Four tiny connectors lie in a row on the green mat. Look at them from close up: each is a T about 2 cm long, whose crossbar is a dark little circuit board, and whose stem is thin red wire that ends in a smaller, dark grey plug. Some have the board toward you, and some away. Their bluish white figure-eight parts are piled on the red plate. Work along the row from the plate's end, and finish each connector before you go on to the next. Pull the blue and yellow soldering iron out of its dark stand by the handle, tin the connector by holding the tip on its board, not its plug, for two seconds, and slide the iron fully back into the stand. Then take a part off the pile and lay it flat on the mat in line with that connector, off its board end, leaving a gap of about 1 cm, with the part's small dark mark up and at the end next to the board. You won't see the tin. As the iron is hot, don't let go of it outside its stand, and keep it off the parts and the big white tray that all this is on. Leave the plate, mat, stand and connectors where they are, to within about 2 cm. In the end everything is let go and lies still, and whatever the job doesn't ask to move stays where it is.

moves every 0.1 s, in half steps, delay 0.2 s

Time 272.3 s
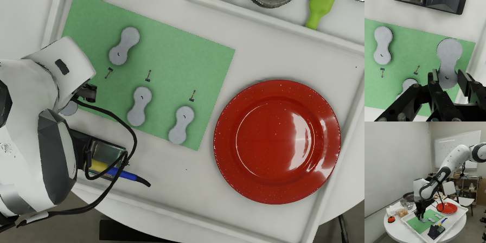C599 R441692240498600498401498513034e468563144

R504574535502496495490
R505554532504498494490
R505536530505498496490
R506526528505498496490
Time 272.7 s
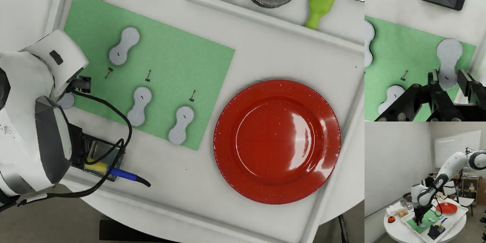C599 R438703241498600497400498509034e466573147

R506522528505498496490
R507522525504498494490
R506522523504500494490
R507524521504500494490
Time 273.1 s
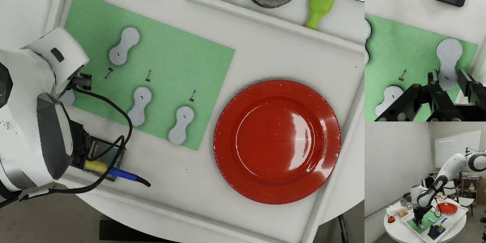C599 R438704242498600498400498509034e466575147

R507524521504500494490
R507524521504500494490
R507522519
R504514518
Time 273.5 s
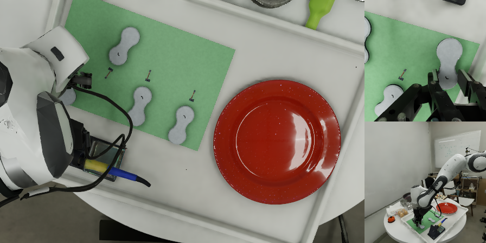C599 R438705243499600498400499508034e466576148

R504506516
R504500516
R502500512
R502500506
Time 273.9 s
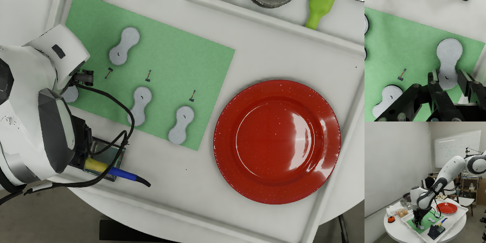C599 R439707244500600499400500507034e466579148

hold
hold
hold
hold
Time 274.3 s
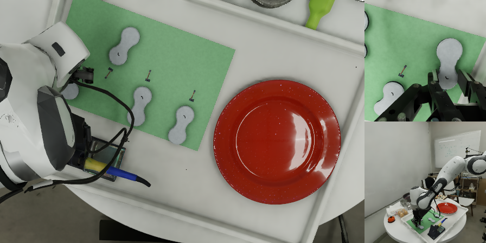C599 R439707245501600499400501509034e466579148

hold
R499504498500496500490
R497506497
R496510495500494500490
R495510493501492502490
R494510496501492502490
R494508496501492502490
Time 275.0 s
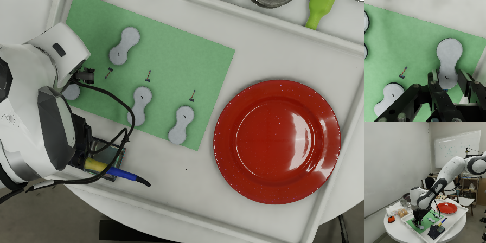C599 R439708245501600499400501508034e466580148

R492506496501494502490
R492504496501494502490
R492502496501494502490
R492504496501494502490
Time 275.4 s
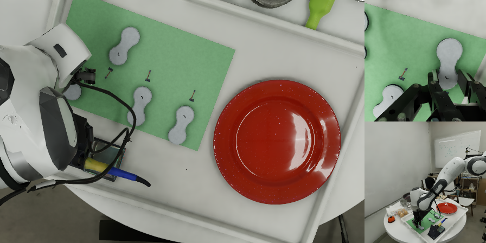C599 R439709245501600500400501507034e466580149

R492504496499494503490
R494504496
R494504496
R497504497
R497504497
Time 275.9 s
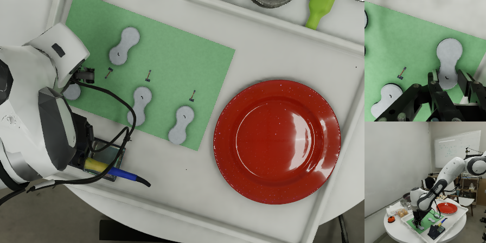C599 R439709245501600500400501505034e466580149

R499504496
R499504498
R499504498
R499504498
R499504498501502502514
R499504498501502502510
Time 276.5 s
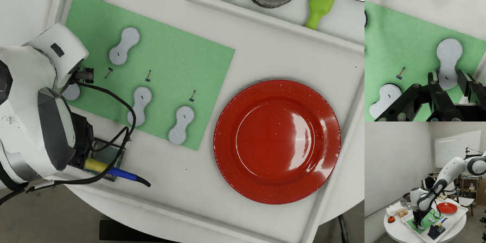C599 R439709244501600500400501504034e466580149

R499504498501500502510
hold
R501492504
R501488504
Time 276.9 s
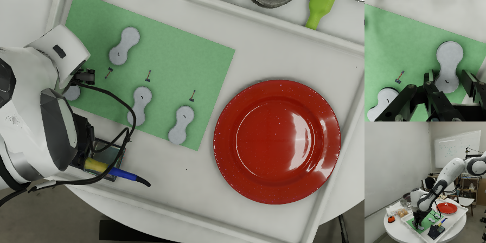C599 R438711244500600499400500505045e466581149

R501488502
R500490500
R500490500
R499490498
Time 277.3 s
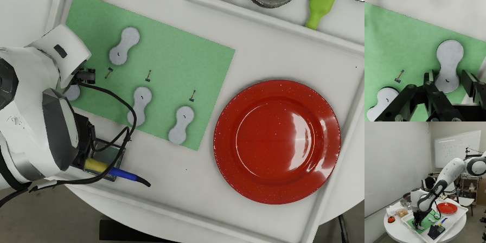C599 R438711244500600500400500505045e466581149

R501490497
R501482497
R501476496
R502454493
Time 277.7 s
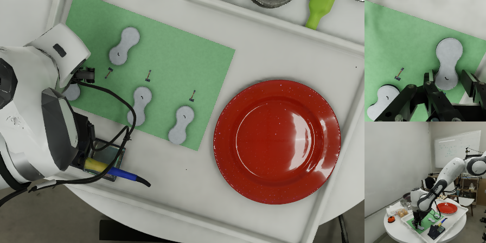C599 R438710245500600501400500505045e466581149

R502432489
R508402487
R514376484495500498500
R527362486493502498500
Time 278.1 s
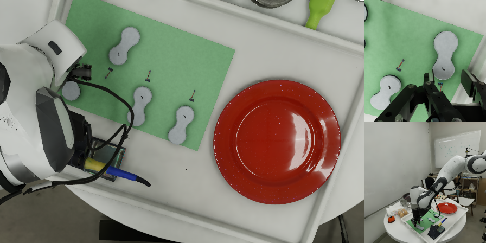C599 R438704247499600502400499504045e466577148

R538356486493502498500
R552360490493500498500
R559368492
R561378493
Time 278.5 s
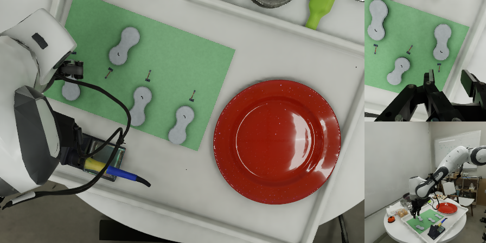C599 R440684248499600502400499505045e468565145

R557386494
R551400494
R543410495
R534428494
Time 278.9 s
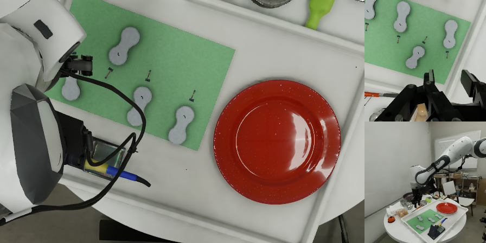C599 R449664250500600501400500504045e473555141

R528442496
R522460496
R516474498
R512486498
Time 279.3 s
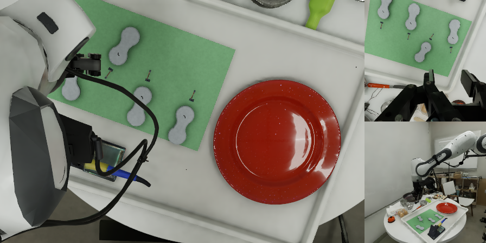C599 R454652250499600501400499504045e475550138

R508494497
R506498498
R504500499
R504500499
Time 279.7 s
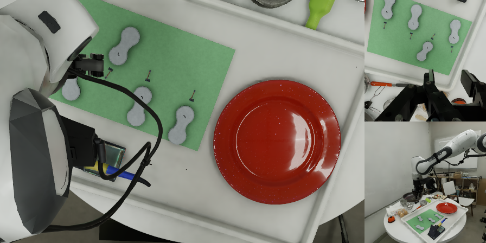C599 R455650250499600500400499504045e476549137

R504500499
R504500501
R503498503
R504500505
R502500506
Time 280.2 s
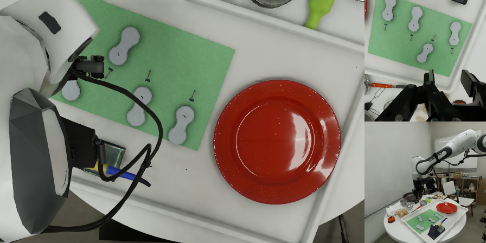C599 R455650250500600499400500504045e476549137

R501502504
R501504504
R501506504
R501506504
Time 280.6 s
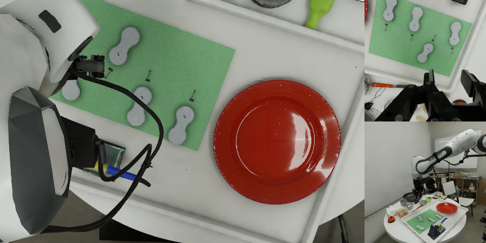C599 R455650250500600499400500504045e476549137

R499506504
R499504503
hold
hold
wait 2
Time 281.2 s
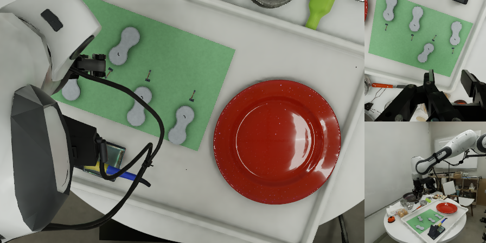C599 R455650250500600499400500504045e476549138

hold
hold
hold
hold
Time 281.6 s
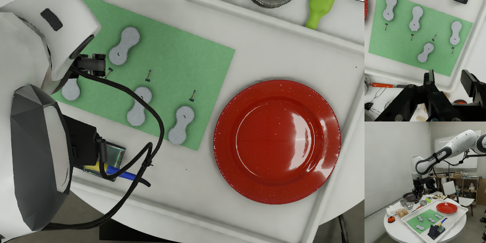C599 R455650250500600499400500504045e476549138

hold
hold
hold
hold
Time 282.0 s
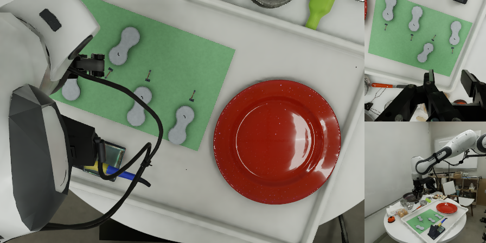C599 R455650250500600499400500505045e476549138

hold
hold
hold
hold
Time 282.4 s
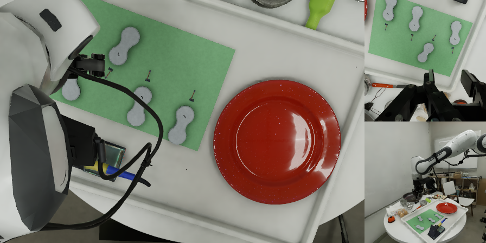C599 R455650250500600499400500505045e475549138

done
